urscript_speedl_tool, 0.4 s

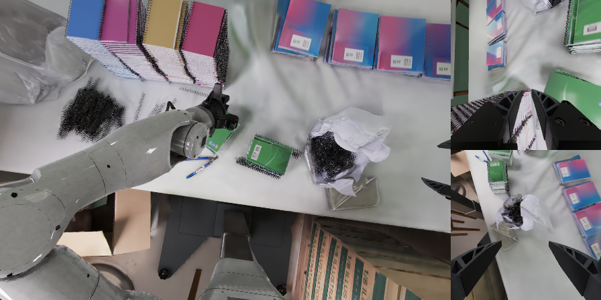R 516 648 -7, -31 94 16, 47 0 88, 90. L -3 759 172, 37 81 45, -19 54 -82, 27. Camera 931, -1 100 4, 100 1 0

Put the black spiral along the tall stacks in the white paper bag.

speedl(in_tool([0.000, 0.000, 0.000, 0.00, 0.00, 0.00]), a=5) # right
rq_move(0) # right
speedl(in_tool([-0.065, 0.011, 0.059, -0.03, 0.00, 0.02]), a=5) # left
rq_move(175) # left
